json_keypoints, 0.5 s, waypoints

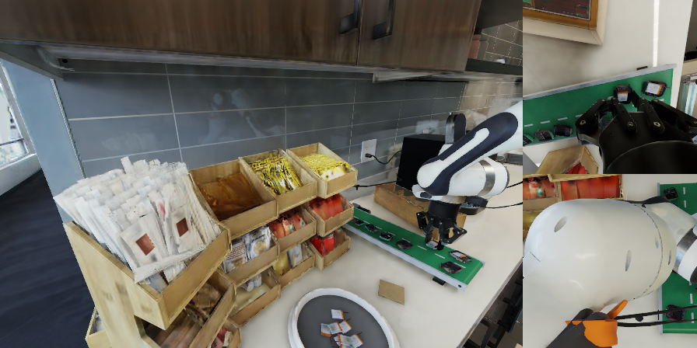R 373 -311 52, 0 0 -100, -97 24 0, 36. Camera 167 491 528, 81 -49 -32, -53 -85 -4
{"arm": {"points": [372.7, -311.4, 171.7, 399.7, -318.0, 51.7, 345.5, -304.8, 51.7]}}

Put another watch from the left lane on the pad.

{"arm": {"points": [371.0, -309.6, 201.4, 404.7, -317.9, 81.4, 337.6, -301.5, 81.3]}}
